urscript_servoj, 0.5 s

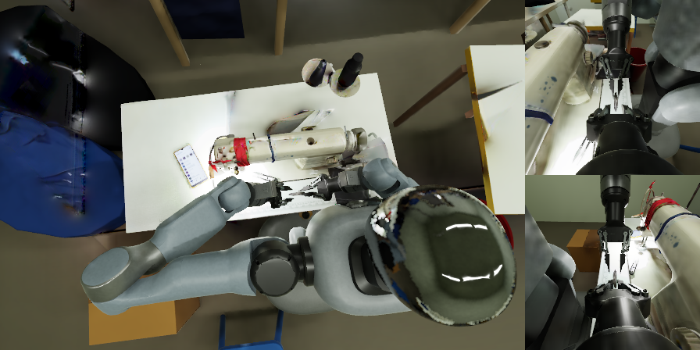R joints -67 61 -3 132 -22 -42 -67, 191 75 80, -2 72 -70, 100 3 0, 11. L joints 131 0 -62 -137 -30 18 32, 190 109 85, 2 -63 -78, -100 -2 -1, 30. Camera 75 217 1136, 18 -1 -98, -12 -99 -1
servoj([-1.1697, 1.0649, -0.0560, 2.3114, -0.3901, -0.7249, -1.1774]) # right
rq_move(229) # right
servoj([2.2940, -0.0086, -1.0792, -2.3922, -0.5293, 0.3071, 0.5505]) # left
rq_move(180) # left

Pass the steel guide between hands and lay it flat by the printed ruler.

rq_move(255) # right
servoj([2.3247, 0.0681, -1.0571, -2.3770, -0.5640, 0.2879, 0.4643]) # left
rq_move(191) # left
